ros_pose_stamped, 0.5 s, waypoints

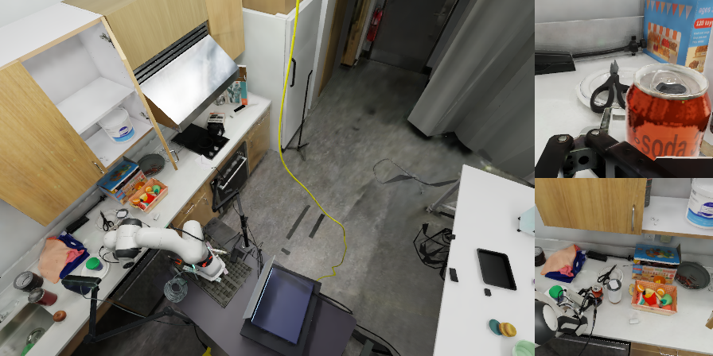R 662 223 81, 94 -28 -20, -29 -96 -1, 87. Camera -697 215 1871, 35 -47 -81, -80 -60 0
pose: {position: {x: 0.6616, y: 0.2228, z: 0.0811}, orientation: {x: 0.766, y: -0.114, z: 0.627, w: 0.089}}
gripper: {position: 0.0873}

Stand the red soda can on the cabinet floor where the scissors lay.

pose: {position: {x: 0.6641, y: 0.2212, z: 0.0764}, orientation: {x: 0.771, y: -0.115, z: 0.620, w: 0.091}}
